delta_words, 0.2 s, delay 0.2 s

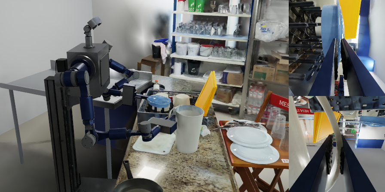R 158 745 1673, 47 0 88, -88 2 47, 9. L 14 755 2040, 98 9 -18, 9 -100 -2, 5. Camera 918, 0 34 94, 100 0 0

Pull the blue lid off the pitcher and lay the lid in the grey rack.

R left 1 down 1 away 2 tipleft 1 close 9 L right 2 down 15 away 1 tipaway 0 close 5
